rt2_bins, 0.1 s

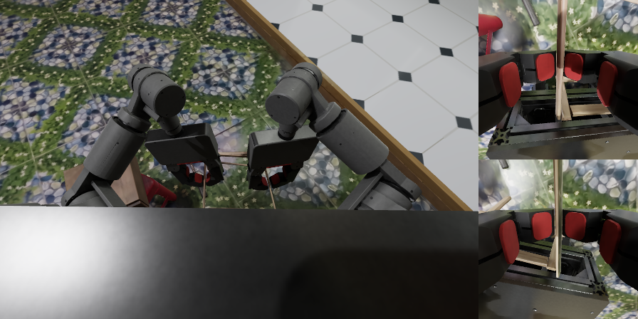R 404 -106 3, -13 3 -99, 20 -98 -6, 2. L 418 118 -13, -12 -16 -98, 2 -99 16, 2. Base. Camera 137 -2 770, 43 0 -90, 1 -100 1

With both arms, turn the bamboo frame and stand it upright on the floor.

0 128 128 122 128 128 128 254 128 128 122 128 128 128 255 128 128 128
